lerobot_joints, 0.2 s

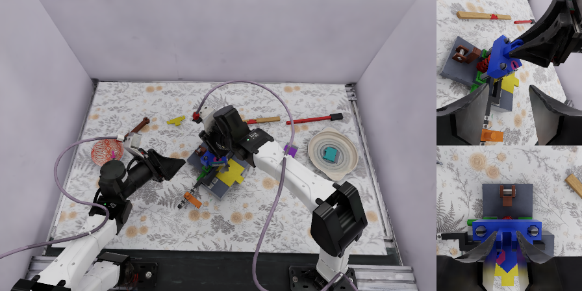R joints 40 112 94 -28 -10 -9, 380 42 153, 42 56 -72, 80 -60 0, 21. L joints -9 64 26 26 31 -40, 311 149 191, 75 -63 -18, -35 -62 71, 51. Camera -5 10 909, 46 2 -89, 2 -100 0
{"right_j1.pos": 39.7, "right_j2.pos": 112.3, "right_j3.pos": 93.7, "right_j4.pos": -28.0, "right_j5.pos": -9.5, "right_j6.pos": -9.1, "right_grip.pos": 23, "left_j1.pos": -8.7, "left_j2.pos": 63.9, "left_j3.pos": 25.7, "left_j4.pos": 26.2, "left_j5.pos": 31.4, "left_j6.pos": -40.2, "left_grip.pos": 55}

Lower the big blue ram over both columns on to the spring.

{"right_j1.pos": 39.7, "right_j2.pos": 112.2, "right_j3.pos": 93.5, "right_j4.pos": -27.8, "right_j5.pos": -9.5, "right_j6.pos": -9.1, "right_grip.pos": 39, "left_j1.pos": -8.7, "left_j2.pos": 63.9, "left_j3.pos": 25.7, "left_j4.pos": 26.2, "left_j5.pos": 31.4, "left_j6.pos": -40.2, "left_grip.pos": 55}
